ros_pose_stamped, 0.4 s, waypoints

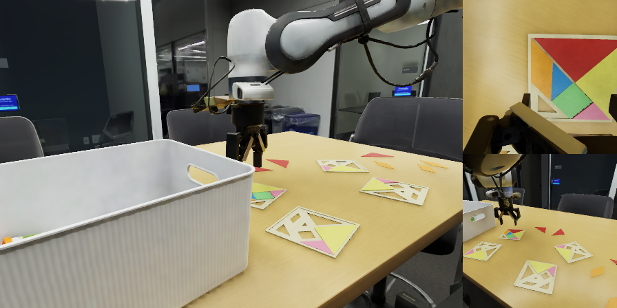R 557 215 65, -1 0 -100, 47 -88 0, 85. Camera 26 535 273, 86 -45 -26, -47 -88 -2
pose: {position: {x: 0.5571, y: 0.2146, z: 0.0649}, orientation: {x: -0.970, y: -0.244, z: 0.003, w: 0.002}}
gripper: {position: 0.0849}

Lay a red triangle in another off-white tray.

pose: {position: {x: 0.5764, y: 0.1874, z: 0.0644}, orientation: {x: -1.000, y: -0.028, z: 0.001, w: 0.001}}
gripper: {position: 0.0837}
